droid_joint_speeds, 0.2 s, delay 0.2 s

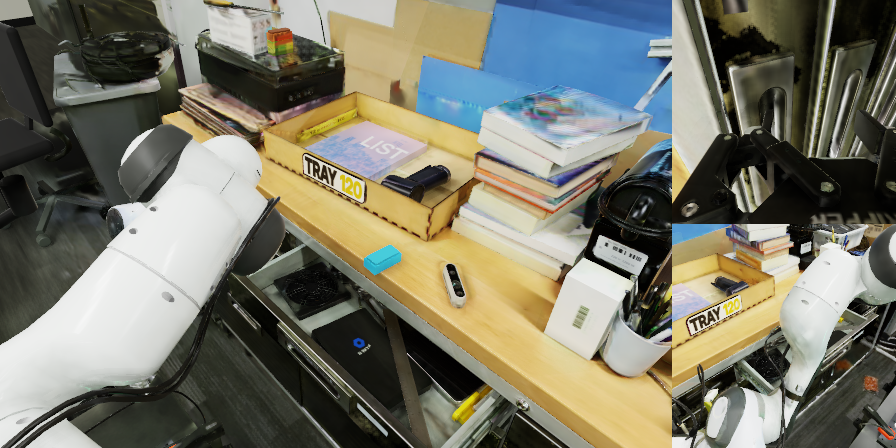R joints 17 67 47 -93 -139 120 40, 524 609 -145, 83 27 -48, -50 1 -86, 72. Camera 85 -325 573, 53 60 -60, 75 -66 0

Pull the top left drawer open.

[0.03, 0.08, -0.03, 0.05, -0.06, -0.01, 0.04, 0.15]
